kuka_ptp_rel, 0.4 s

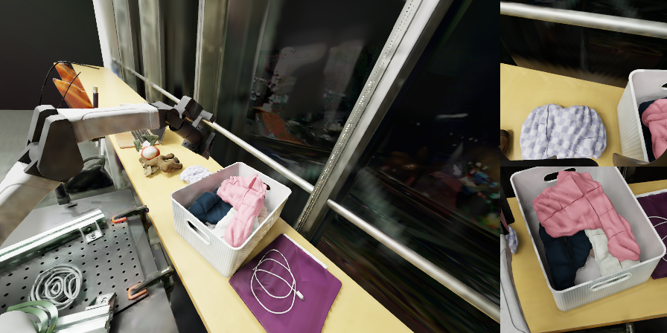R joints 20 135 137 -41 -2 -2, 573 216 205, 72 31 -62, 39 -92 0, 64. Camera 300 -398 566, 59 65 -49, 80 -56 21

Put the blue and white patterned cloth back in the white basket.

PTP_REL {A1 2.68, A2 2.49, A3 0.73, A4 -0.26, A5 1.56, A6 1.19}
GRIP(68.2)
